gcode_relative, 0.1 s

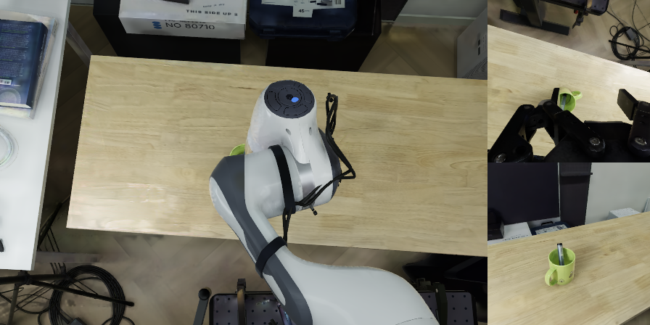R 404 196 385, -20 10 -97, -16 98 14, 79. Camera 261 226 1340, 19 0 -98, -2 -100 0

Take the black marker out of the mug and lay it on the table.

G91 G1 X8.1 Y1.1 Z-12.1 A-0.4 B-1.4 C-1.5 S69.9
